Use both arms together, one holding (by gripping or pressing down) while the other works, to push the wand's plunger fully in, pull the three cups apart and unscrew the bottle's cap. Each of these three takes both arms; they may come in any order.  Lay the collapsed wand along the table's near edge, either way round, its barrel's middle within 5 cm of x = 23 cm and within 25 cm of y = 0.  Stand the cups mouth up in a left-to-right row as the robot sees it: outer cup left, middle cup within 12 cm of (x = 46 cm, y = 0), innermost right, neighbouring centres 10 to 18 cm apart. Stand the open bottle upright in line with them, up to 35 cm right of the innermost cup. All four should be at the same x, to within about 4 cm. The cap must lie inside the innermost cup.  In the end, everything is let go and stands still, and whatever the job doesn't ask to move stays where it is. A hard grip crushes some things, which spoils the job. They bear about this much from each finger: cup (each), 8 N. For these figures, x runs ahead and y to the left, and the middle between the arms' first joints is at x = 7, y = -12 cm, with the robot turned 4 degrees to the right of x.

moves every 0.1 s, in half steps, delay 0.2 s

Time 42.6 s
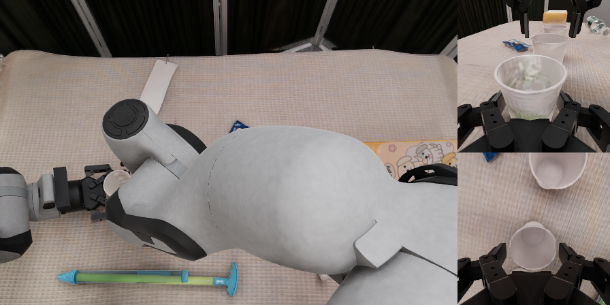C569 R463693306500600500527500404080e533557245 L439707307590534526528500404077e405568267

R512448496 L484446495
R535448485 L480422493501504502500
R556470477 L484422491500506504500
R567492473 L491428491500506504500
R541492483 L496454493
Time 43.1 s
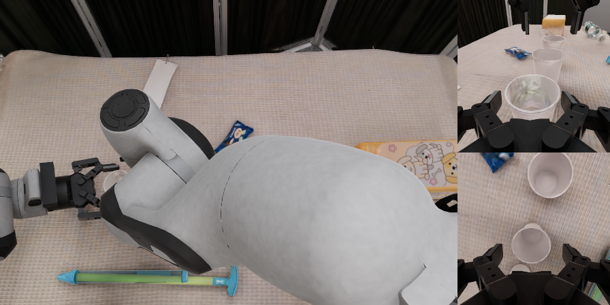C569 R469685304501600500527500404081e536553238 L435694306590536525526502403080e408561259

R540488481 L505464493504508507500
R551492477 L515470494507516512500
R573494474 L518456499507518517500
R544494485 L511470499503510510500
R536494483 L511484494502510508500
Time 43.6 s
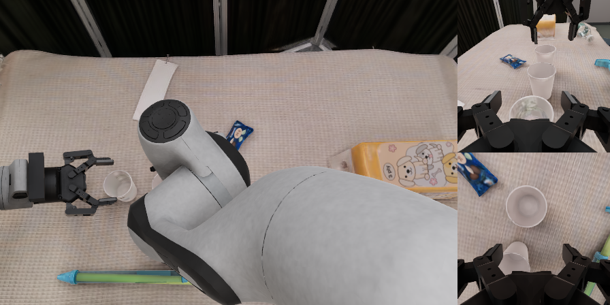C569 R484683299500600500527500404081e541548229 L437683306589543518515509402080e414553248

R548494479 L517492493504514512500
R574492474 L525480500507518517500
R545492483 L517482502504510512500
R537496485 L514488497503508510500
R547498482497500499500 L514490497507514512500
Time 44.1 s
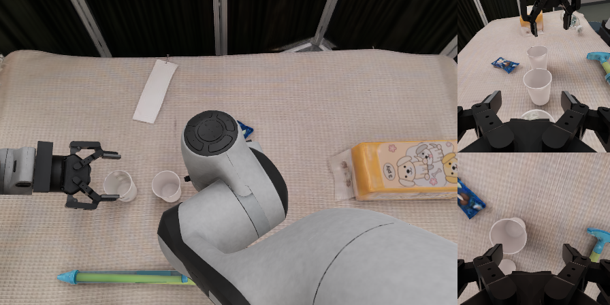C569 R497682295500600500527500404081e546545218 L441679305585551510503514401080e421548239

R574494474 L524480498507518517500
R545494483 L516484500503510510500
R539496484499500498500 L512488496503510510500
R549500481497500495500 L513488495507514512500
R574498474496498493500 L525478500507516517500
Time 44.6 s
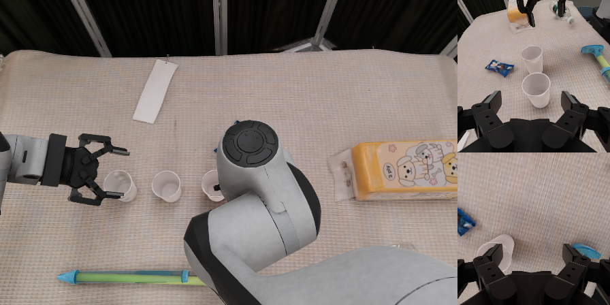C569 R508681290501600499527499404081e549544209 L444676305581559504491519402080e425546232

R546496484 L518484499503508510500
R540500485497500495500 L512490496503510510500
R551504481495500491500 L514488497507514512500
R575504475496500488500 L525478500507518517500
R546498484499498494500 L518484499503510510500
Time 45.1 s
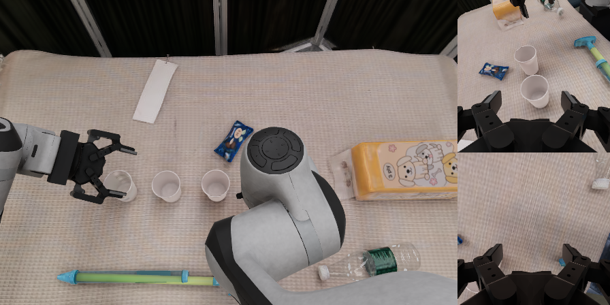C569 R522681285507600495527494404081e551544203 L449672305573568498476523406080e428545226

R541502483495500491500 L510490497503510510500
R553506480493500488500 L512490498507514512500
R574510478493500483500 L525478500507516517500
R544504485497500490500 L518484499503508510500
R539506484493498488500 L510488497503510510500
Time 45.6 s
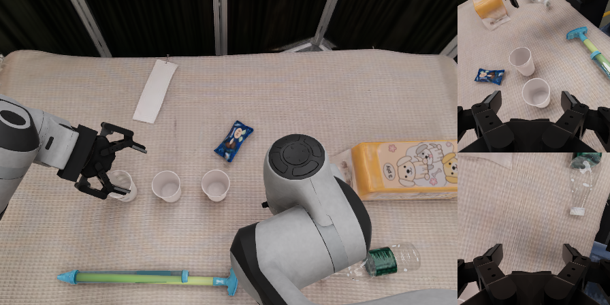C569 R537683281517598491526487404081e552545200 L454668305564577493461524411080e431544219

R551508481491498482500 L512488498508516514500
R570514478490500478500 L525478500508518519500
R566518480490500478500 L530474500508516519500
R565518477488500474500 L522478499508518519500
R551514484489500479500 L519482501506514515500
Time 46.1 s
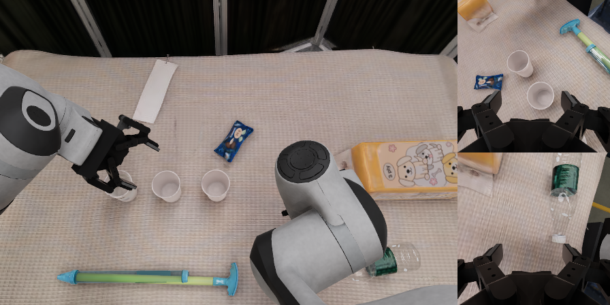C569 R551685275532593484524476406081e550545202 L459664305552585490446524419080e434544212

R550514487489500479500 L522480499507516517500
R559516482488498474500 L522478499509520518500
R549516485491498480500 L521480500508516514500
R547518486492500481500 L520480498506514515500
R557514483489500476500 L518482499508518519500
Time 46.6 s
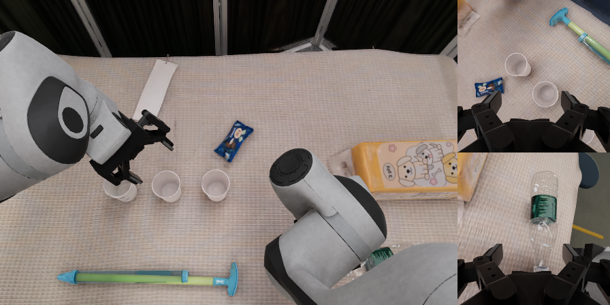C569 R565690270551583476519462410081e550545213 L465658305538592490431521431080e437545206

R550516482489500479500 L522478499507514517500
R519510497496500493500 L527476499508516519500
R500496504 L520476498510522522500
R500494500 L530470502510522522500
R501500493 L527474499508518519500
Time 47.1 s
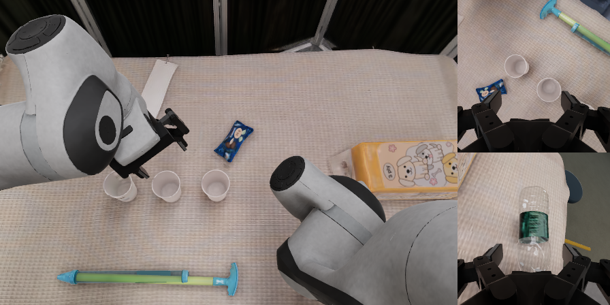C569 R574692268560575472514455412081e551546223 L470654306520598493417513446080e438546202

L515482499506514515500
L507490501504508507500
L508490498504506507500
L506490499502506508500
L511488499503508510500
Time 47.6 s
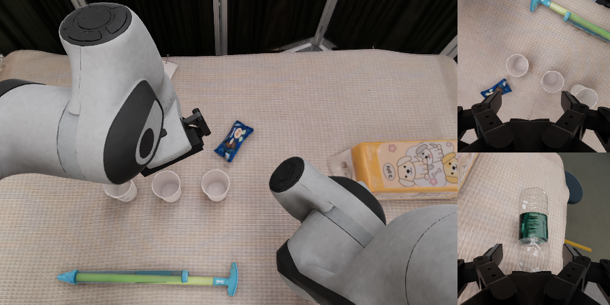C569 R574692268560575471514455412081e551545222 L475649306508600497410506457080e440546199

L511488499502508508500
L506490499504508507500
L509488500504506507500
L506490499503504505500
L501496497
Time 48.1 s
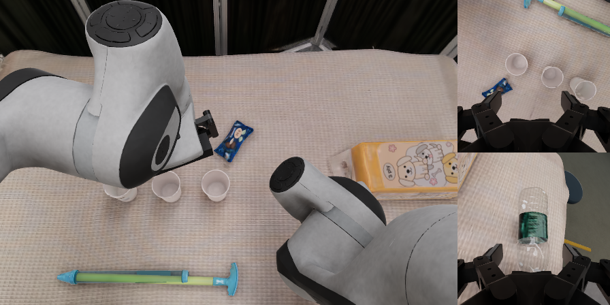C569 R574692267560575471514455412081e551545222 L478647306501600500407501464080e441546198

L496500497
hold
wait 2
R515518494
R532536487499498498500
R539548484
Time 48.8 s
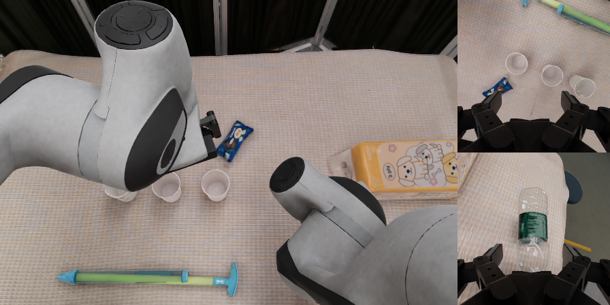C569 R574693267560574471514455412081e552546223 L478646306500600500406500465080e441547198

R530542488
R522528495
R519522497
R516520496
R514518497
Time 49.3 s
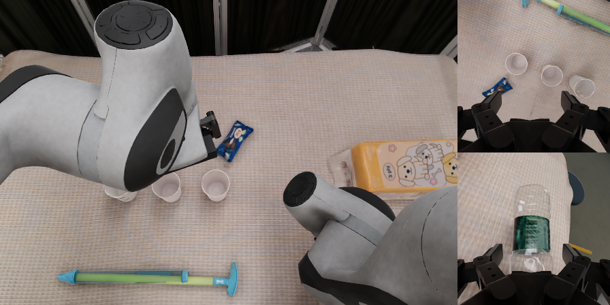C569 R582702264561574471514454412081e556548232 L478646306500600500406500465080e441547198

R511514499
R510514497
R510512497
R511512499
R509512500
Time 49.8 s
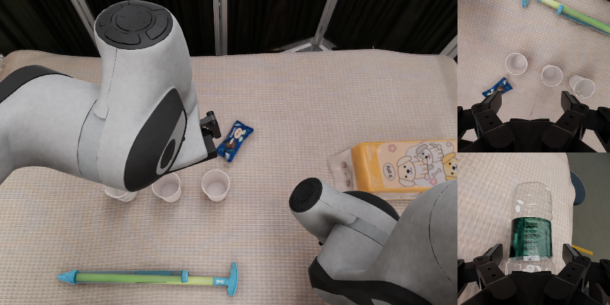C569 R584705262561574471514454412081e558549236 L478646306500600500406500465080e441547198

R505508502
R501504502
hold
hold
hold
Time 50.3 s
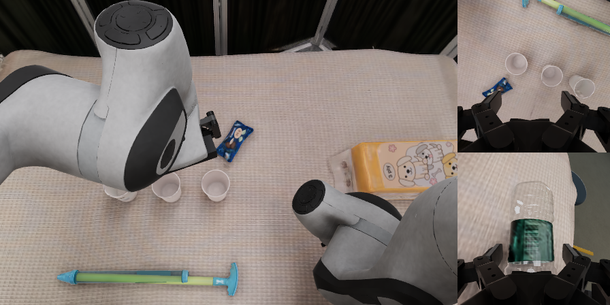C569 R585706262561574471514454412081e559550238 L478646306500600500406500465080e441547198

R501502502500498500460 L500500500500500500472
R501502502500498500460 L500500500500500500472
R500502500500500500460 L500500500500500500476
R500500500500500500460 L500498500500500500486
R500500500500500500460 L500498500500500500495
R500500500500500500460
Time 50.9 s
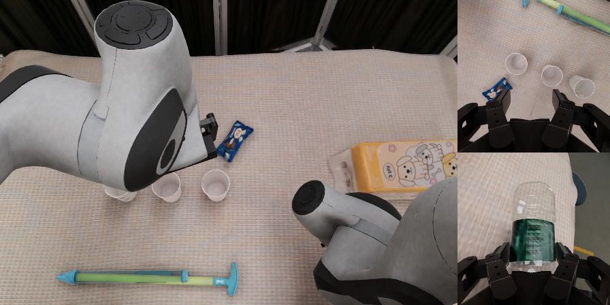C569 R585706262561574472515454412060e559549236 L478646306500600500406500465053e441547198

R500472500499500503460
R498444501499502503460
R487426509505506513490
R474430514505508522490
R478458510503506519490
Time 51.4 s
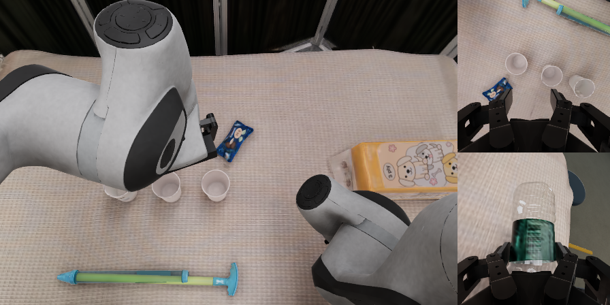C569 R585697263558577472514456411060e556547227 L478646306500600500406500465052e441547198

R477476512502508521490
R466490516504512529490
R462482527508514536490
R464476526509514534490
R460482522507514535490
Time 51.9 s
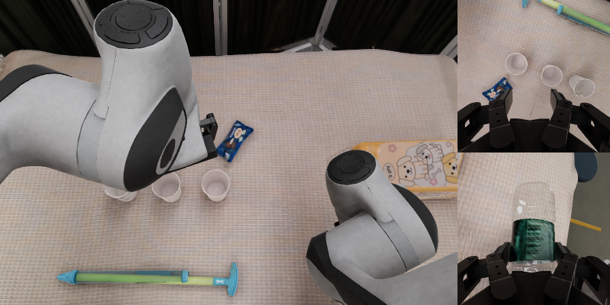C569 R577690269534590472515466407060e553544209 L478646306500600500406500465052e441547198

R460482524507514535490
R460480526509512534490
R460480524509512534490
R460480524507514535490
R461480525507514535490
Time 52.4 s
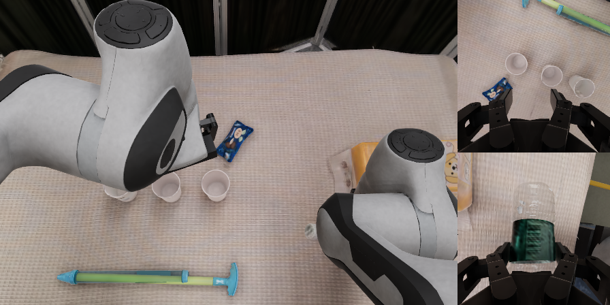C569 R567685275502597478511478403060e555544202 L478646306500600500406500465052e441547198

R458482527510512535490
R454484529510512535490
R453488530509512534490
R453492535509512534490
R449498536507514535490 L521502500500508500500
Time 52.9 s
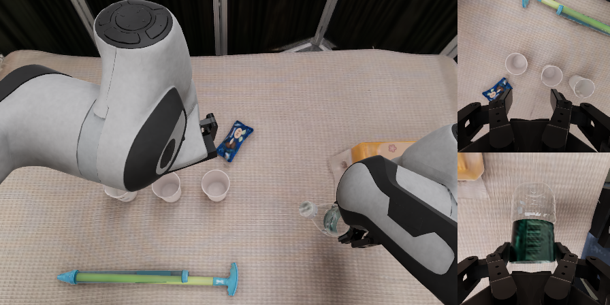C569 R556681283470594487503488401060e559544203 L478646306500600500406500465052e441547198

R450502538510514535490 L539504501500516500500
R448504539509512534490 L563502503500524500500
R447508537510512531490 L568500504500530500500
R467506527507508521490 L547498502500520500500
R466508530507508521490 L547500502500518500500
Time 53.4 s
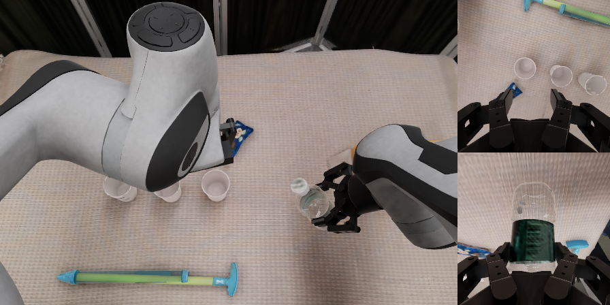C569 R543682292442582499493494400060e561545212 L489647306500600500402500482052e441546202

R455506535508510527490 L556500502500526500500
R462510530507508521490 L553500501500520500500
R463514529506508520490 L549502503498518501500
R454506536510510527490 L553500506501526502500
R462508532510508522490 L553500501500520500500
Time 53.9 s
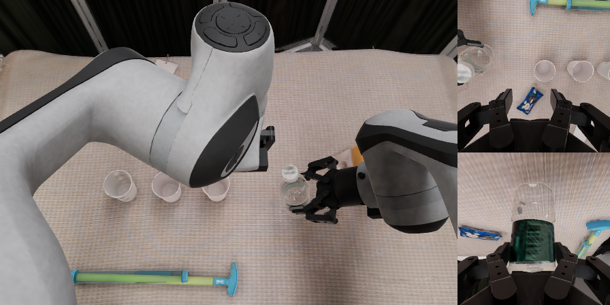C569 R534684298428569508486497401060e559546226 L501647306500600500400500500052e442545210

R469520526505508518490 L550500500500518500500
R465508528506508520490 L539498504500520500500
R464512531509508520490 L551498502500520500500
R480512518504504512490 L530500500500510500500
R493506508 L517500502500508500500
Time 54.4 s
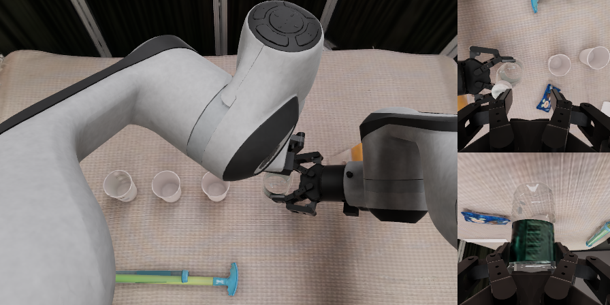C569 R524688306417554518478499402060e557550237 L516647306500600500402500520052e443545217

R499502503 L519498501500510500500
R498506501 L528498501500510500500
R496508502 L521500500500508500500
R498506505 L514500501500506500500
R498504505 L513498500500506500500
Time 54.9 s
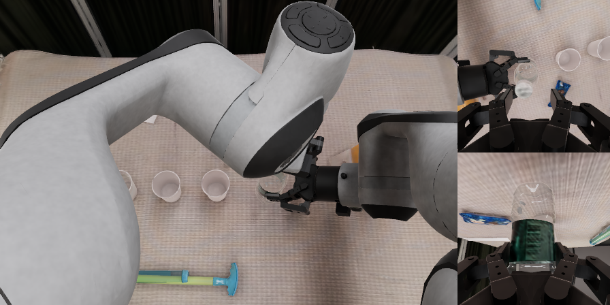C569 R523690306417552519478499403060e556552242 L521647306500600500404500528052e444545222

R497504504 L516498500500506500500
R496506502 L516498500498506501500
R499504503 L512500501498506501500
L507498501
hold
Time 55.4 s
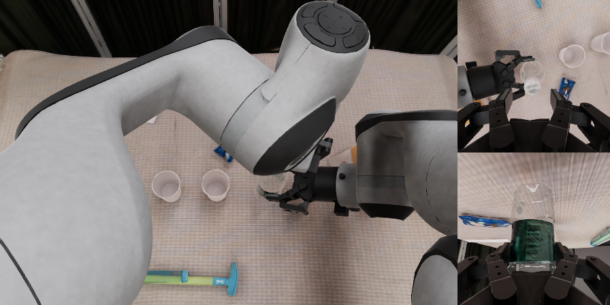C569 R523691307417552519478499403060e555553244 L524647307500600500405500533052e445546224

hold
hold
L498518501
L496534502
L497542504
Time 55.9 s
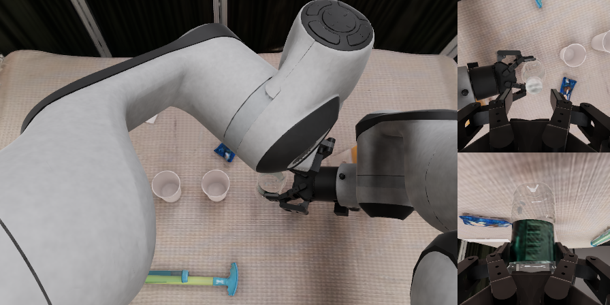C569 R523691307416552519478499403060e555553244 L524648307500600500406500533052e445546226

L498530505
L498518505
L499514503
L501516502
L501516502
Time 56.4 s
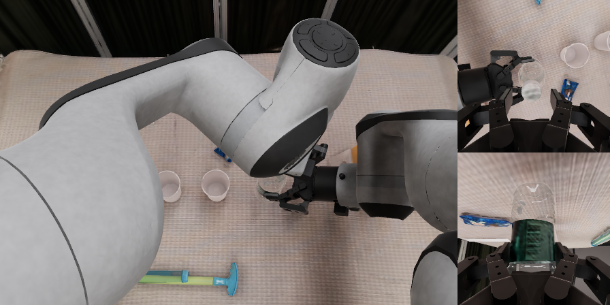C569 R523691307416552519478499403060e555553244 L523655307500600499406500533052e445547229

L501514502
L501516502
L503512501
L502506499
hold
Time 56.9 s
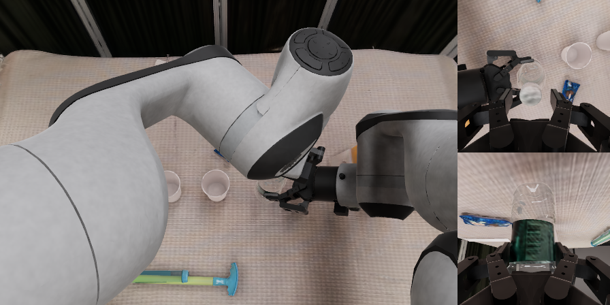C569 R523691307416552519478499403060e555553244 L523659307500600499406500533052e446547231

hold
hold
L500500500502500499460
L500500500502500499460
L500500500500500500460
L500500500500500500461
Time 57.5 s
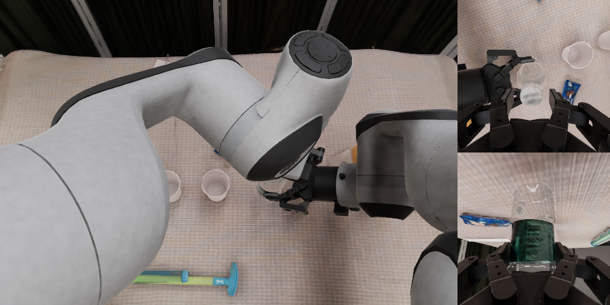C569 R523691307416552519478499403060e555553244 L524659307500600500406500533039e446547231

L501500502500500500470
L500500500500500500471
L500500500500500500471
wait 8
L500500500500452500490
L500500500500410500490
L501500502501438502490
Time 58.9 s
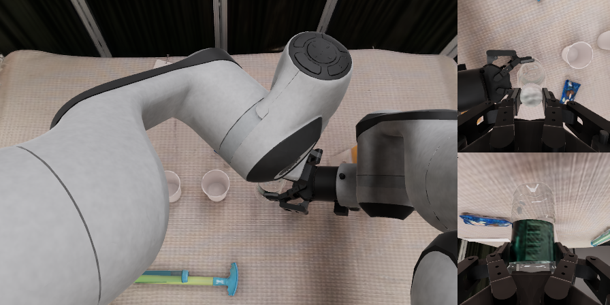C569 R523691307416552519478499403059e555553244 L524659307500600500402500519029e446547231

L501500502501434502490
L500500500500408500490
L500500500500438500490
L500500500500434500490
L500500500500408500490
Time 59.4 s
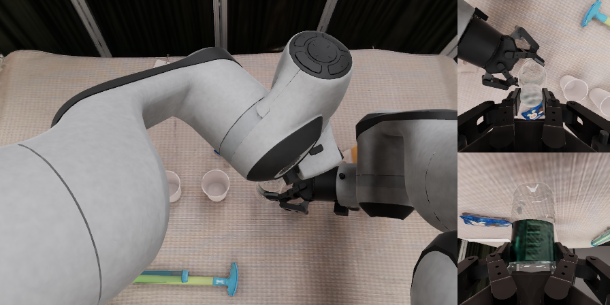C569 R523691307417552519478499403059e555553244 L524659307500600500412500453029e446547231

L500500500501438502490
L500500500503434501490
L500500500502408499490
R497496499 L500502500502438499490
R497496499 L500506500500434500490
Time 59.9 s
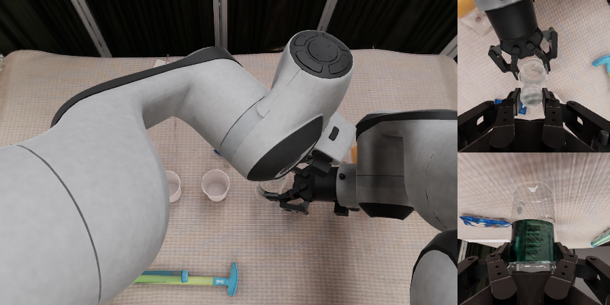C569 R523692307417552519477499403059e555553245 L524658307500600500469500405029e446547231

R497496499 L500506500500408500490
R497496499 L500508500500436500490
R497496499 L500500500500482500490
R498496501 L500492500
L501476502
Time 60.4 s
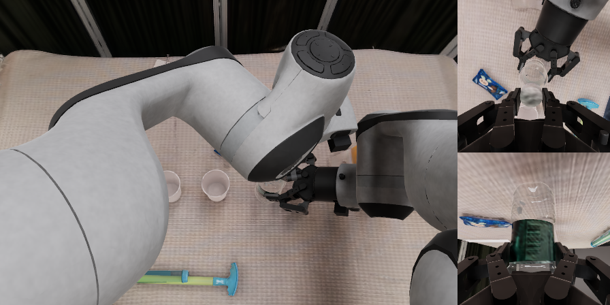C569 R523692307417552519478499403059e555553244 L524658307500600500518500402029e446547230

L501464502
R504508498 L500472500
R502508499 L499488498
R504504503 L498506496
R502502504
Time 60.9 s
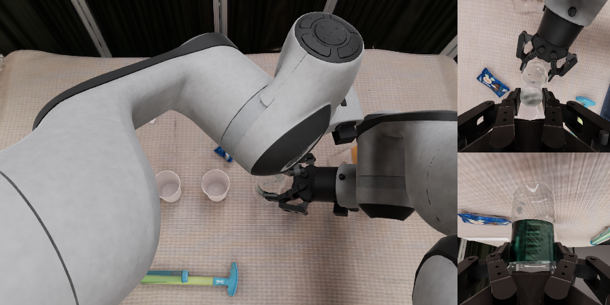C569 R523691307416551519478499403059e555553244 L524652307500600500518500402029e445546228

hold
hold
hold
hold
R500500500501502502521 L487498500501502490490
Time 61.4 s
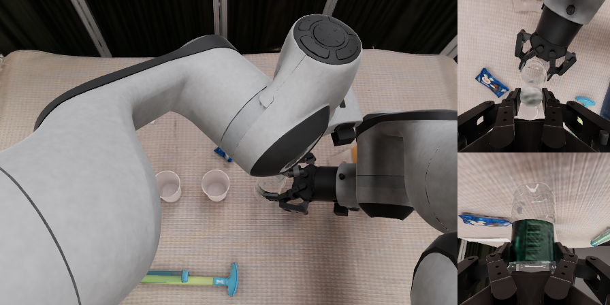C569 R523691307416552519478499403059e555553244 L524653307500600500518500402029e445546226

R500500500501502502521 L474496498501502481490
R499500498500500500521 L452496499504502470490
R500500500500500500516 L446496497504506466490
R506472499500500500507 L448498496504506461490
R512442498 L450500495502506462490
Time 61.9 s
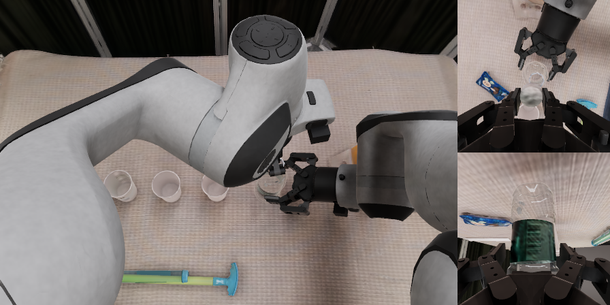C569 R523691307416551519477500403081e556552242 L516651308519598502515499401029e441545218

R518422495 L460502497504504469490
R517424493502498499500 L466506496505504475490
R513434491 L473506496504504478490
R509456495 L482506496503502485490
R509452495505492497500 L477508499502502483490
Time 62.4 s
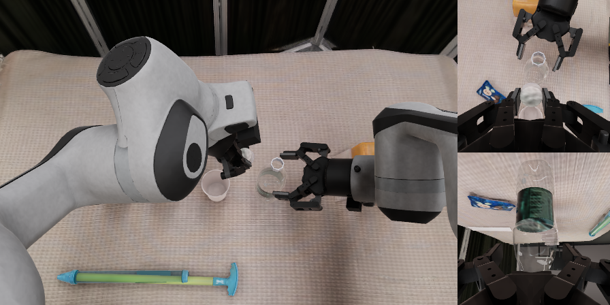C569 R526675307416551519478501402081e560547227 L506652307545589503511498401029e435545208

R506446494511486494500 L474510498503504476490
R509432500511486494500 L465516498502504474490
R504444498514482492500 L459520495503504471490
R498466496519474490500 L463518495504506466490
R494470501521470489500 L452524496504506461490
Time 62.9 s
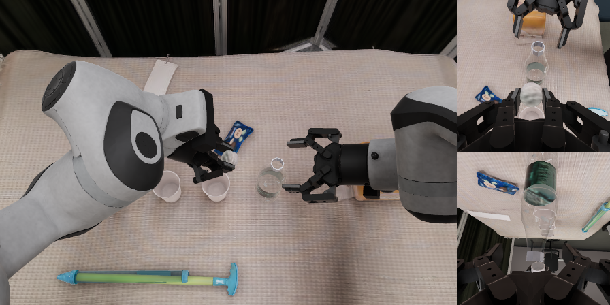C569 R528660307417554515490511401081e562545213 L498655307562578503508498400029e432544210

R495466503521472489500 L449526498503506464490
R496464500521472489500 L453522501503506464490
R495468498522472490500 L453524498503506464490
R493470499520472491500 L471516497502504478490
R494470501521474489500 L492506502501502493490
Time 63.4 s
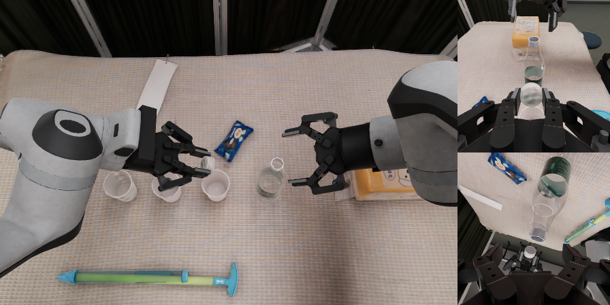C569 R526652307420560505518531407081e562544207 L485661306585553502502500400029e429544217

R488474499521472489500 L510492501
R481478499521472489500
R474492498522472490500 L496504497
R470498500522474490500
R462504498521474489500
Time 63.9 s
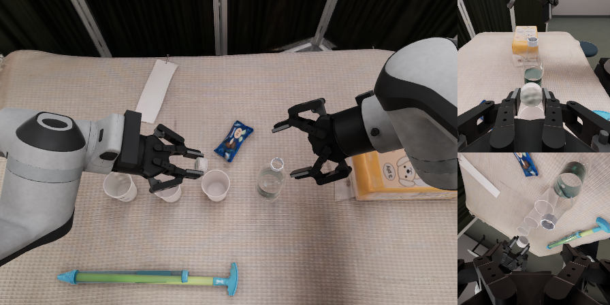C569 R522646308427568498545546424081e562544204 L484661306587550501501500400029e429544221

R460508497521474489500
R453510498521474489500
R455510497524474489500
R456512499524472489500
R455512497522472490500
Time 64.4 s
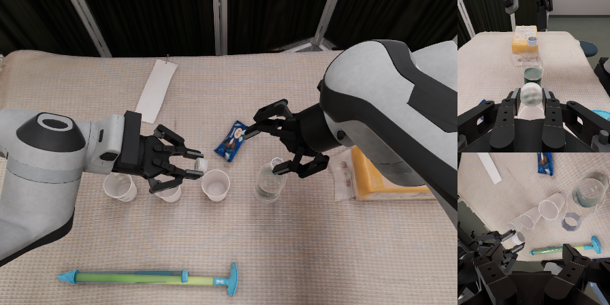C569 R511648307435576495567554448081e560544204 L484661306587550501501500400029e429544221

R458512498521474489500
R457512500521474489500
R459510499519476490500
R466510500517480493500
R476508502515484494500
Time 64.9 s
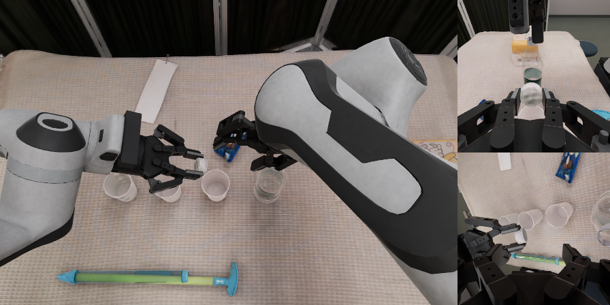C569 R499650306444583496581554479081e559544205 L484661306587550501501500400029e429544221

R488504499507492496500
R488504499505494497500
R488504499507492496500
R484506500507490496500
R484506500507492496500
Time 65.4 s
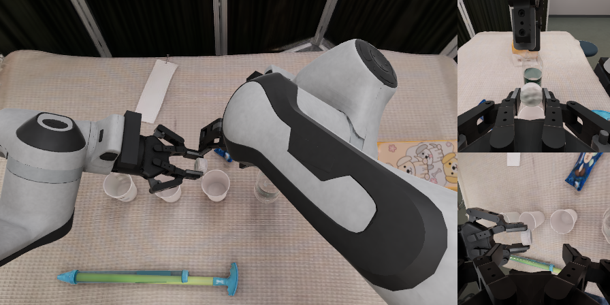C569 R495651306447585498585553492081e557544206 L484661306587550501501500400029e429544221

R488504502507492496500
R487504500507492496500
R490504499504494498500
R498504501
hold
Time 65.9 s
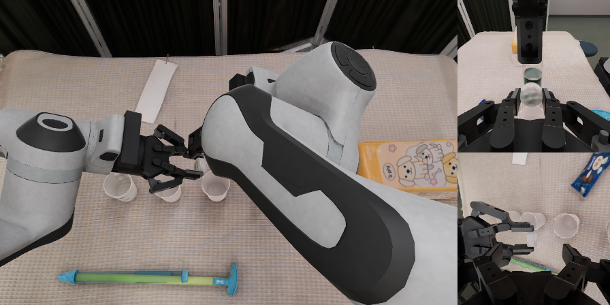C569 R491652306450587499587550501081e557544207 L484661306587550501501500400029e429544221

hold
hold
hold
R493510499500500500460
R488518499500500500460
R487522500500500500460
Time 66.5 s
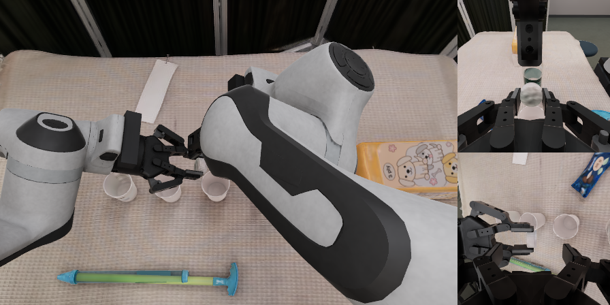C569 R491653306450587499587550501078e556544208 L484661306587550501501500400029e429544221

R491516500500500500467
R493510499502500499475
R491510500503500501484
R490512499500500500493
R494514501
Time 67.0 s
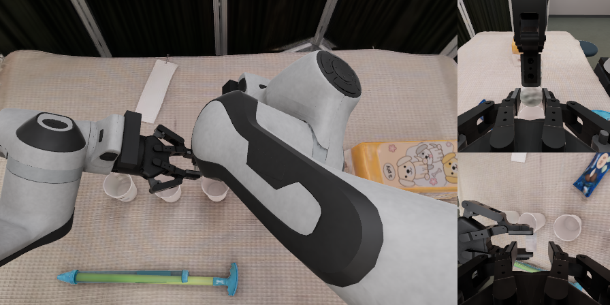C569 R489656306450587499587550502036e555544210 L484661306587550501501500400029e429544221

R495508503
R496504500
hold
hold
hold
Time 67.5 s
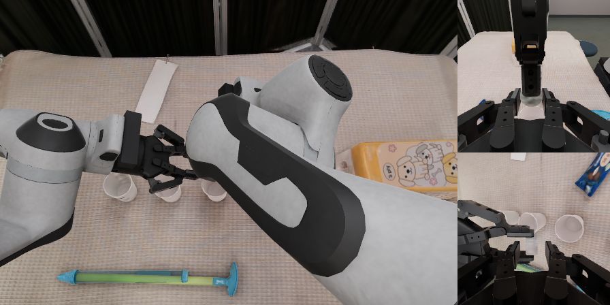C569 R488659306450587498587550501036e554544212 L484661306587550501501500400029e429544221

R500500500503502501464
R500500500501502502464
R499500498500500500467
R500498500500500500476
R503500501500500500484
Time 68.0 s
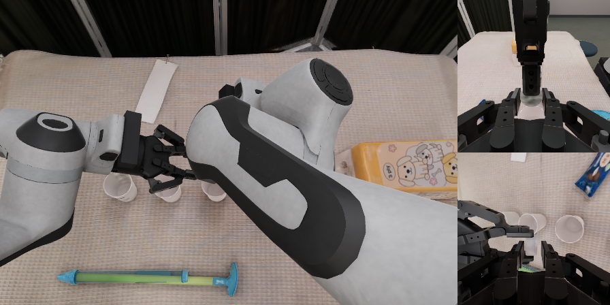C569 R487659306450586499586550501016e554544212 L484661306587550501501500400029e429544221

R503500501500500500484
R503500501500500500484
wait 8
L498502501500500500520
L498500501500500500520
L498500501500500500520
L498500501500500500519
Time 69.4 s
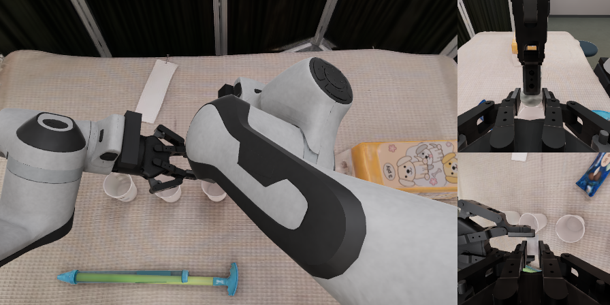C569 R487658306450586499586550501016e554544212 L484661306587550501501500400030e429544221

R496500497 L481488499500500500510
R494498497 L461476499
L440462498
L438458495
L444464494
